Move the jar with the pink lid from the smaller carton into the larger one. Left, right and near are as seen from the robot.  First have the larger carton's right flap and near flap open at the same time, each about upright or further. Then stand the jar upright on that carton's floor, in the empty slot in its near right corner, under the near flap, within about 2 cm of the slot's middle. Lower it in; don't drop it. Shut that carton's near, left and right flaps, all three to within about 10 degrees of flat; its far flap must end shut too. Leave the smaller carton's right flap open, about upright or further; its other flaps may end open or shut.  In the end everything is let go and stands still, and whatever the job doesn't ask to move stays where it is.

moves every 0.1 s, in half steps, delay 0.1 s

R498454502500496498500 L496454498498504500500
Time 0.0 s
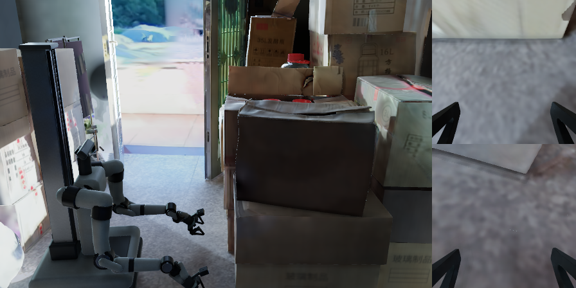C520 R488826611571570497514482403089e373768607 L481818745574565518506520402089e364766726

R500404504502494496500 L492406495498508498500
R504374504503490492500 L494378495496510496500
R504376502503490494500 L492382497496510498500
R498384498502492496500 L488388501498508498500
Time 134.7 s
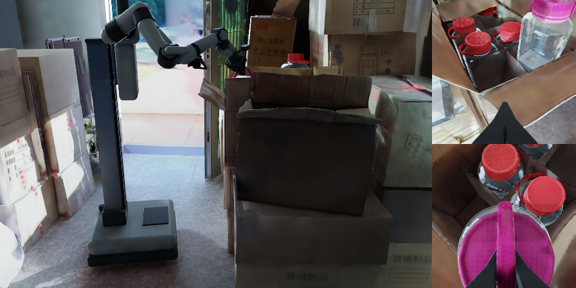C520 R535585734547578540565500424011e447555672 L486587805577538449445499416000e386513848

R491558523504526501490
R490558525504526501490
R493558521504528499490
R495560520504528499490e463576580
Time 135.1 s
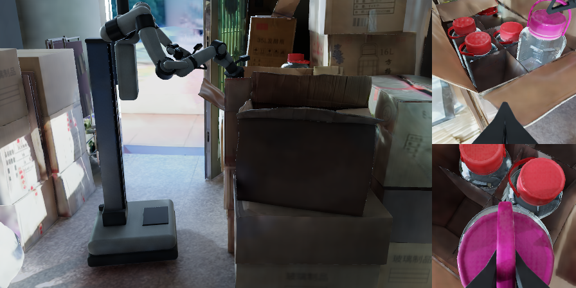C520 R534598735554579530549499413011e442569681 L486587805577538449445499416000e386513848

R495558520506526499490e460570583
R492554525506524499490
R489552533506518499490
R495550523504520499490
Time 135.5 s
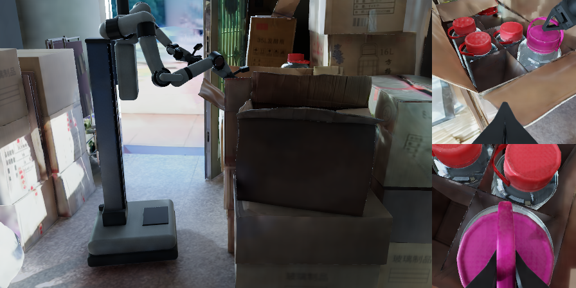C520 R534612735559579518531499405011e435580694 L486587805577538449445499416000e386513848

R497548522504518499490
R496544526506514497490
R496518528505506497490
R499514522503506496490e482512542
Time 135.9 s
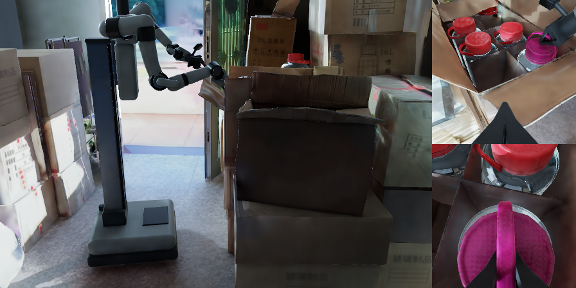C520 R533624735560579511519500402011e431585703 L486587805577538449445499416000e386513848

R503512523503508494490e483510548
R502510531507504495490
R495512534506500497490
R498508528505500497490
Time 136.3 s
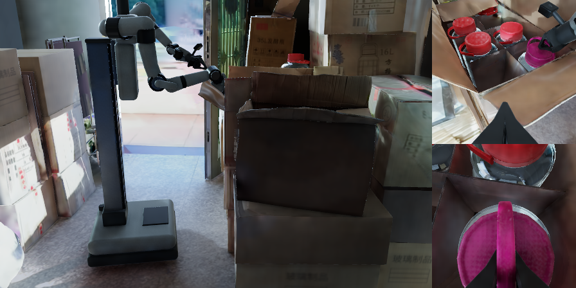C520 R533629734561579507513498401011e428587708 L486587805577538449445499416000e386513848

R500502528505498497490e486504538
R496506528504496499490e484504540
R490510531508496501490
R488512531508496501490
